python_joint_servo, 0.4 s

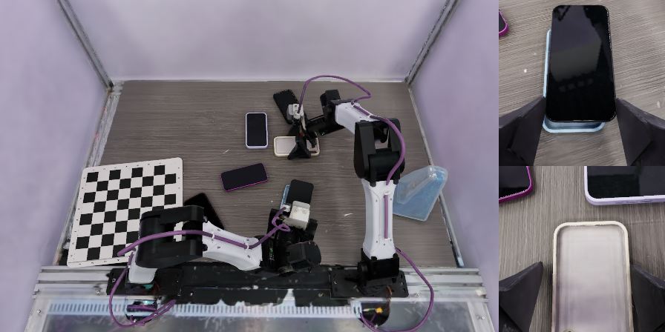R joints 8 135 100 -45 -59 -74, 443 -115 22, -3 86 -51, 100 -1 -8, 89. L joints -86 114 60 7 -62 -43, 164 -108 59, 90 -27 -34, -28 -96 1, 72. Camera -175 -8 956, 50 3 -87, 1 -100 -2
right.servo_j([0.138, 2.355, 1.738, -0.784, -1.021, -1.290])
right.gripper.move(0.089)
left.servo_j([-1.509, 1.985, 1.054, 0.121, -1.089, -0.756])
left.gripper.move(0.072)

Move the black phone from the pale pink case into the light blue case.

right.servo_j([0.145, 2.316, 1.849, -0.920, -1.020, -1.295])
right.gripper.move(0.090)
left.servo_j([-1.529, 2.032, 1.029, 0.127, -1.122, -0.801])
left.gripper.move(0.055)
